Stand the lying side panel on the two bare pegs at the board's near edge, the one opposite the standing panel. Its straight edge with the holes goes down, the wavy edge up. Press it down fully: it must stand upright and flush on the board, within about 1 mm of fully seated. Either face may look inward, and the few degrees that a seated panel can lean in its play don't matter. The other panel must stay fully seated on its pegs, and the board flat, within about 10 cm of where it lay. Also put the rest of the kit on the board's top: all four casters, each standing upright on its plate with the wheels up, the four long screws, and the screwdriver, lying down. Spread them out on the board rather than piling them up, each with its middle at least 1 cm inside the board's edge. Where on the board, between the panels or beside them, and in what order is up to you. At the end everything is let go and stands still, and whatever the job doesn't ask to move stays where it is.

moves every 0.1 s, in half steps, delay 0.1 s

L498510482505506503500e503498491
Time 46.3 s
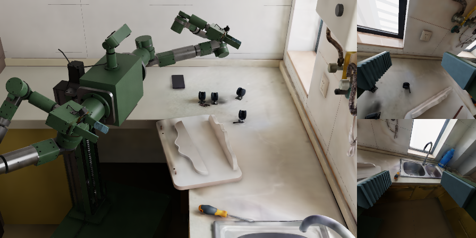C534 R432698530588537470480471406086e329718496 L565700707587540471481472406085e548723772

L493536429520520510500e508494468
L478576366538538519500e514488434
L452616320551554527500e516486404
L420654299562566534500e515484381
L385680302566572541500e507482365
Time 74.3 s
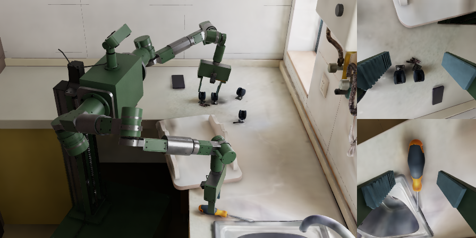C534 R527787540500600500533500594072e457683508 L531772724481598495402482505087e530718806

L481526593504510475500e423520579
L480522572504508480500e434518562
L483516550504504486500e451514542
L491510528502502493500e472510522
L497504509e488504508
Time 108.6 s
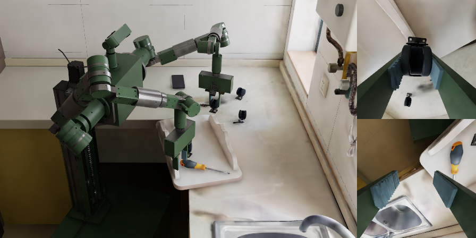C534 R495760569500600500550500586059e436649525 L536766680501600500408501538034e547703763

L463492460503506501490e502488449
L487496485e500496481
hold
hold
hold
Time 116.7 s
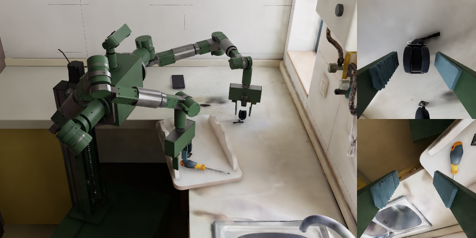C534 R495760569500600500550500586059e436649525 L575791699499600500402499519061e546721776

L500512500
L500504500500498500460
L500502500500498500460
L501500502500500500460
L500500500500500500467
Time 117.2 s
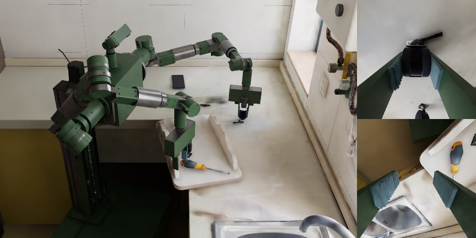C534 R495760569500600500550500586059e436649525 L575792699499600500402499518034e546722776

L500500500500500500467
L500500500500500500467
L504500505
L508498510
L504498507
L504496507
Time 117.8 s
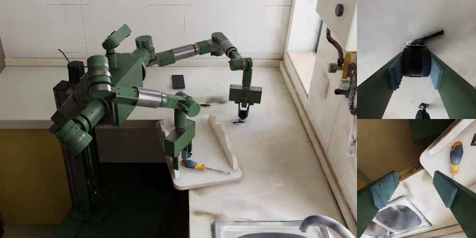C534 R495760569500600500550500586059e436649525 L576792699499600500402499518034e546722777

L506496506
L506496506
L504498507
L504490505
L504482505
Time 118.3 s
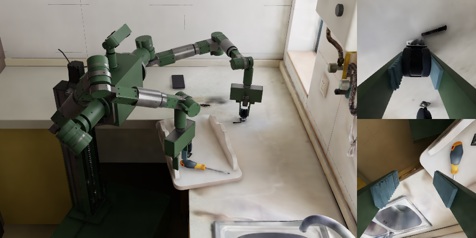C534 R495760569500600500550500586059e436649525 L577792701499600500402499518034e546722778

L503480501
L500482500
L500490500
hold
hold
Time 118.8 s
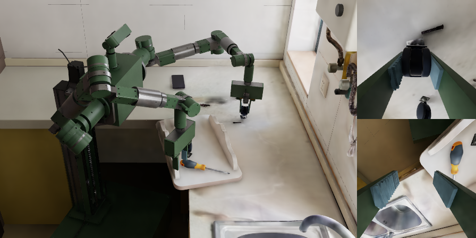C534 R495760569500600500550500586059e436649525 L577788702499600500402499518034e546720777

hold
L497492486499502498490e503494491
L490470446497508499490e510482461
L475440399497516499490e518466422
L455416359497524497490e519452388
L429402334495530497490e514440365
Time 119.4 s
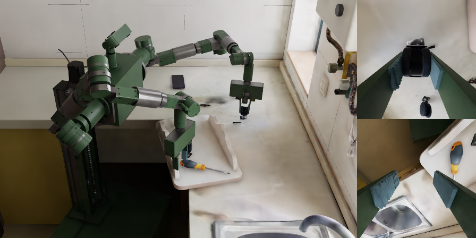C534 R495760569500600500550500586059e436649525 L574779687500600499403501526034e547715766

L404398326497534499490e500432350
L380400329499536498490e485428343
L364412345502536499490e469432346
L359428370504532501490e459440358
L369444398504528501490e456450380
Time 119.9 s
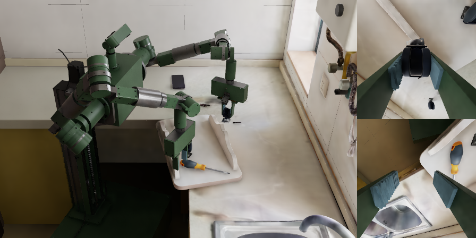C534 R495760569500600500550500586059e436649525 L545755645500600498416501554034e545699729

L396462427504522499490e459464410
L436480460504514499490e473480446
L474492486e489492479
L495498497
hold
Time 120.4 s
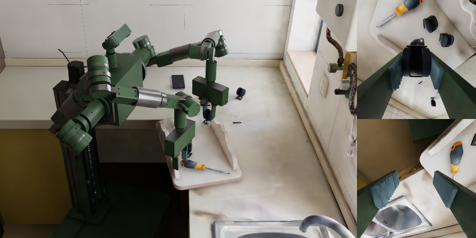C534 R495760569500600500550500586059e436649525 L526748632500600500424500565034e539693711

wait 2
L508544497e511528501
L513640496500498500490e530588502
L502712499e537632504
L487676504e527612504
L489578504e509552503
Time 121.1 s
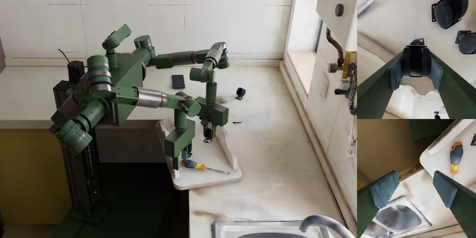C534 R495760569500600500550500586059e436649525 L527777632501600501423500564034e543708712

L496516501
hold
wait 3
L500504500
L500510500
L501514497
